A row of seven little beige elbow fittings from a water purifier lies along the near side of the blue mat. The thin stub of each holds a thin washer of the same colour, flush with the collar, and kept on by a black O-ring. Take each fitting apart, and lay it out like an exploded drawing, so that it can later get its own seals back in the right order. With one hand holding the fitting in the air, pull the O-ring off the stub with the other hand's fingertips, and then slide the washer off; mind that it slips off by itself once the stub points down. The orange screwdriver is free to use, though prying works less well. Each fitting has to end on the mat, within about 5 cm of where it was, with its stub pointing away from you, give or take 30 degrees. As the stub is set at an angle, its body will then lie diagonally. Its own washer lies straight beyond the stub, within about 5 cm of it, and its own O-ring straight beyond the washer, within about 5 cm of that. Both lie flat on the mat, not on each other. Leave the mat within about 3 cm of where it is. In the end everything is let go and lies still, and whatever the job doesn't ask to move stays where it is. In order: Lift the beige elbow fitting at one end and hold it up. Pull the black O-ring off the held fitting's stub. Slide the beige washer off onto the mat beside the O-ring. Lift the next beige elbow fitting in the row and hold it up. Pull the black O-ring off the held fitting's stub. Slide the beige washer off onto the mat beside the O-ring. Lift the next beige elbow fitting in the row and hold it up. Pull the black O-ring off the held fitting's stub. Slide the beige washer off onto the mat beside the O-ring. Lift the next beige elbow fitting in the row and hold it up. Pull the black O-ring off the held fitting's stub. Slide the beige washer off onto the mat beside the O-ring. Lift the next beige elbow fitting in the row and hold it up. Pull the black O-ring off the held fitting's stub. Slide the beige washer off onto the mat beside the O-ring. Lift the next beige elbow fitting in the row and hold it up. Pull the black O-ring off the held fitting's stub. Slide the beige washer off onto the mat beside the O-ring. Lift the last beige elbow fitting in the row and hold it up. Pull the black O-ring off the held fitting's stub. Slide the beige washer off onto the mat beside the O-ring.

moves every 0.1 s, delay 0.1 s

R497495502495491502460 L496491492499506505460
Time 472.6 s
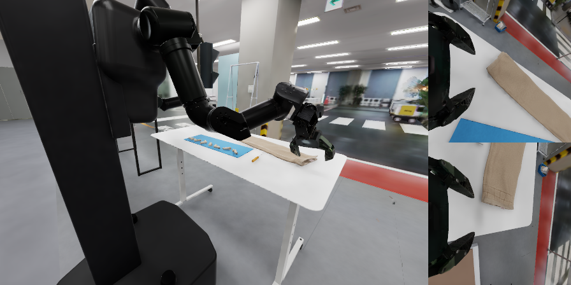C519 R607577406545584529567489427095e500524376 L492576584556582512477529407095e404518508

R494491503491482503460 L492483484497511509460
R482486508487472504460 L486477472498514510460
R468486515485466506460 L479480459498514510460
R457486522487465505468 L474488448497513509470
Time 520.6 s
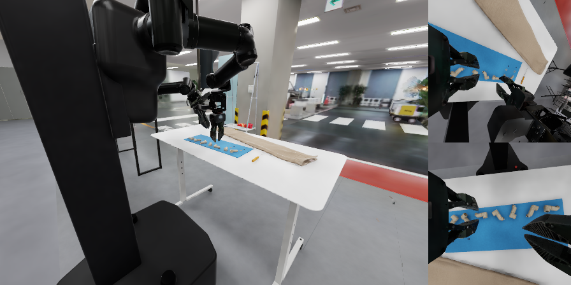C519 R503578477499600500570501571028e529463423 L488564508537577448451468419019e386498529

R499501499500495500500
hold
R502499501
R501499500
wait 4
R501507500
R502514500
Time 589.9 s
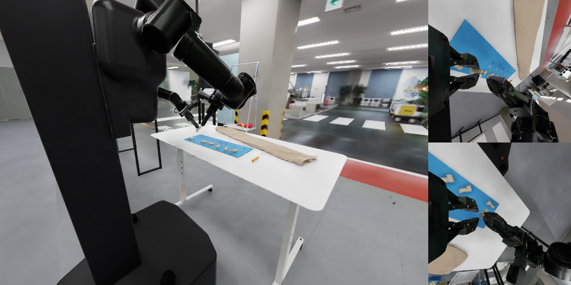C519 R477562520452577543525465590018e519505406 L470569523556550434473436428015e372490532

R495508503 L502499499
R497503500 L501499501
L501499501
L501499501
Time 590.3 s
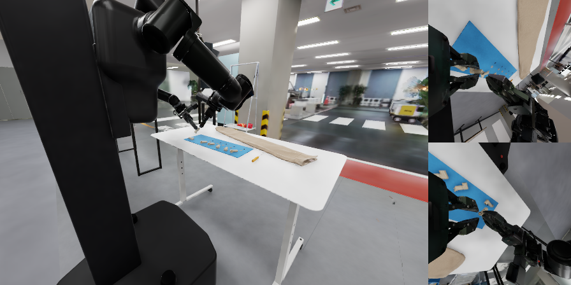C519 R475564521452577542525466591018e517506408 L470570523556549433471435429015e372492531

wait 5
R498501500500500500492
R495503500500500500492
R494504499500500500493
R495505500
R496505502
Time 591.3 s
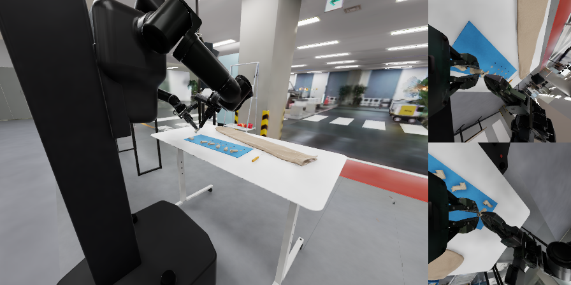C519 R473565521452577543525465590012e517507408 L470570523556549433471435429015e372492531

R498504502
R498503500
R499502500
R499503501
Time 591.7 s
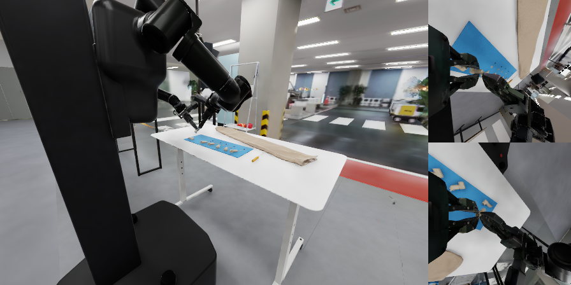C519 R472566522452577543525465590011e516507409 L470570523556549433471435429015e372491531

R499503501
R499503501
R500500500
hold
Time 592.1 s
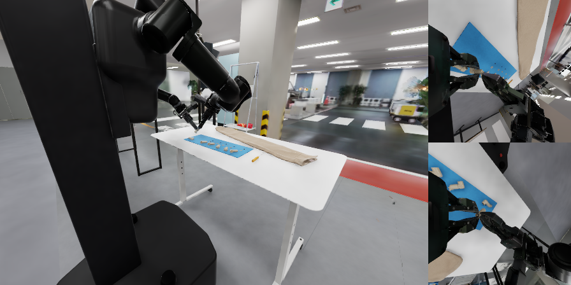C519 R472567522452577543525465590011e516508409 L470570524556549433472436429015e372491531

hold
hold
R501500500500500500489
R501500499500500500489
R501500499500500500493
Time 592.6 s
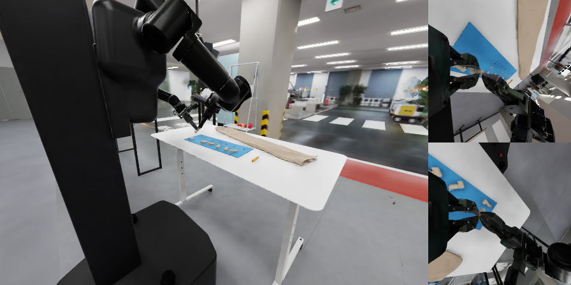C519 R472567522452576543525465590007e516508409 L470570524556549433472436429015e372491531

R500500500500500500494
R500500500500500500494
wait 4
R501499499499500500509
R502497498
R503496498
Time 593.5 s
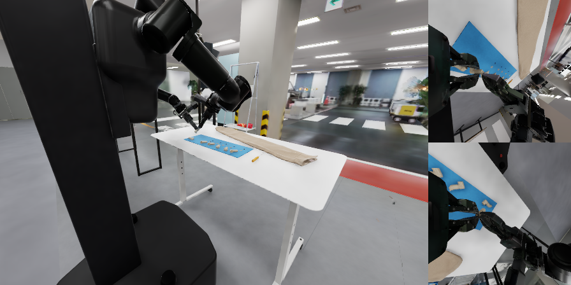C519 R472566522452577542525466591007e516507409 L470570523556549433471435429015e372492531

R504495498
R504494498 L500501502
R505494498 L499502502
R505493497 L498503503
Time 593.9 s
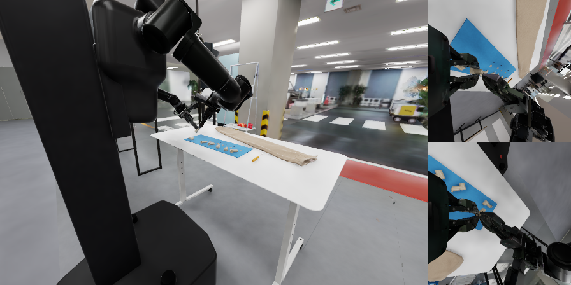C519 R473565521452577542525466591007e517507408 L470569522556548432470435430015e373492531

R505492497 L498504503
R504494498 L497504504
R503496500 L496505505
R501498501 L496503503
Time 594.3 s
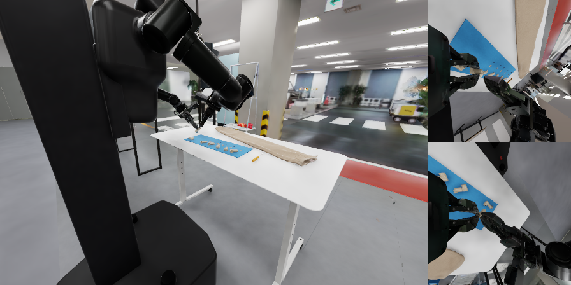C519 R474564520452577542525466591007e518506407 L471569523556548433471436429015e373492531

R500498501
R500498501
R500498501
R500498501
hold
R509507500494502500500
R518515500488505500500
R521533509485507499500
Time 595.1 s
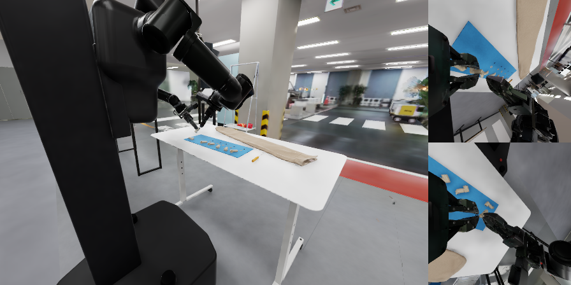C519 R477565519453579538527472592007e517506410 L470570523556549433471436429015e373491531

R517547516483507498500
R507546514487505498500
R500535511494502499500
R500524504
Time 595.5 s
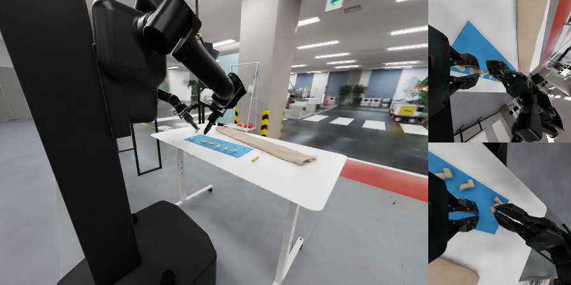C519 R482581525456586527534489593007e510504423 L470570523556549433471436429015e373491531

R501515500
R500507499
R499504499
R500502499
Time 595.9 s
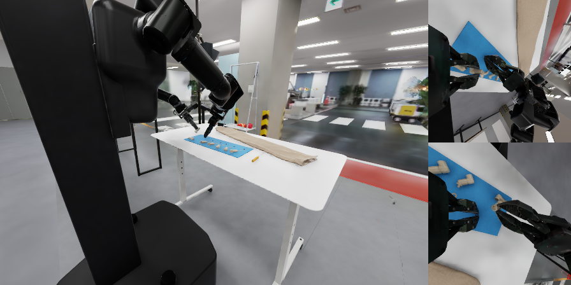C519 R482585525457586526535490593007e507504426 L470570523556549433471436429015e373491531

R500502499
hold
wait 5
R500500500500500500514
R500500500500500500513
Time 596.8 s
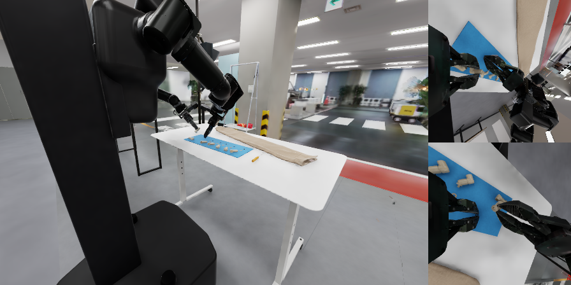C519 R482586525457586526534490593008e507504426 L470570523556549433471436429015e373491531

R500495500500500500510
R500491500
R501478496503499500500
R503465493507497501500
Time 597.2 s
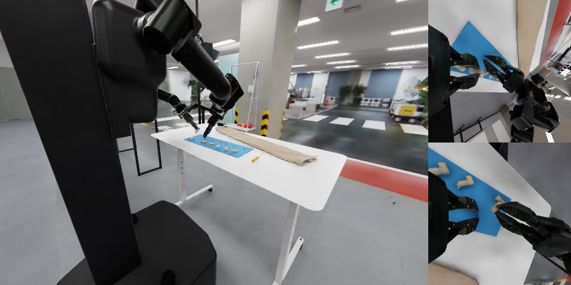C519 R481583525457586526534489593018e509504424 L470570523556549433471436429015e373491531

R496455487512495501500
R488452482515494502500
R479467490514494502500
R477484501512496501500
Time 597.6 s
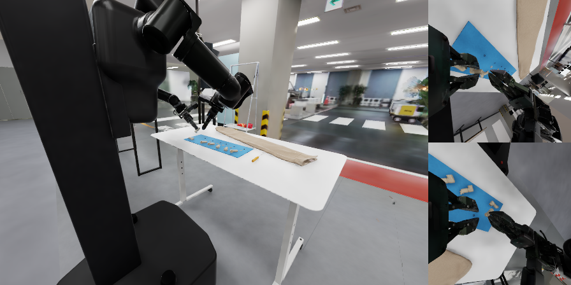C519 R479567520453580537527473592018e517505412 L470570523556549433471436429015e373491531

R481498505507497501500
R489506504
R497508503
R496504502
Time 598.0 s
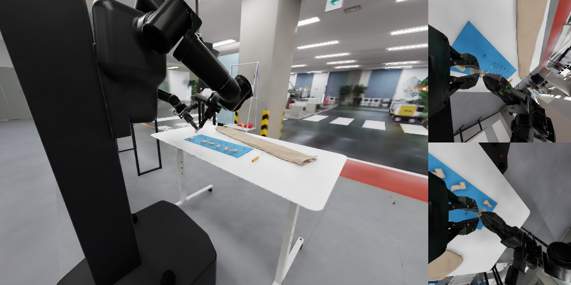C519 R473566522451576542525466591018e517507409 L470570523556549433471436429015e373491531

R499502501
hold
hold
hold
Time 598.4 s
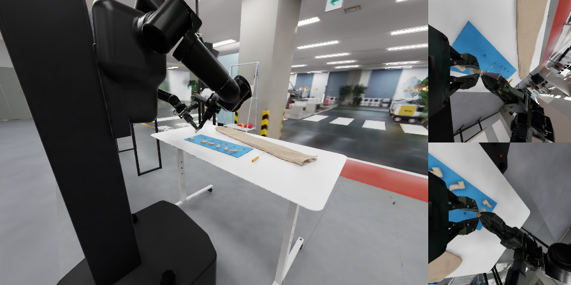C519 R472567522451576542525466591018e516507410 L470570523556549433471436429015e373491531

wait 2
R500499500
R500499500500500500491
R500499500499500500491
R500499500500500500493
hold
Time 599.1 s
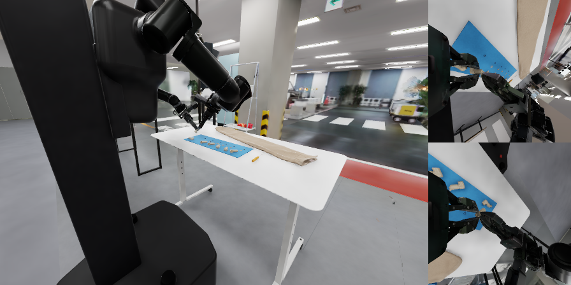C519 R472567522451577542525466591013e516507410 L470570523556549433471435429015e372492531

hold
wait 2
R501499499
R502498498
R502497498
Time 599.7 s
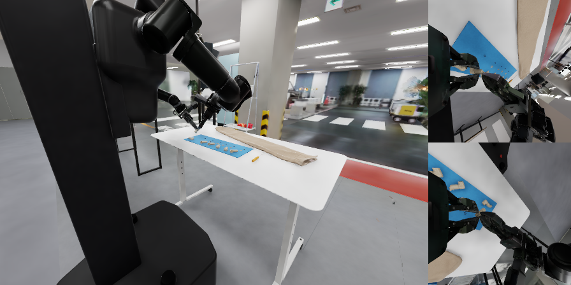C519 R472566522451576542524466591012e516507409 L470570523556549433471435429015e372492531

R503496498
R502497499
hold
hold
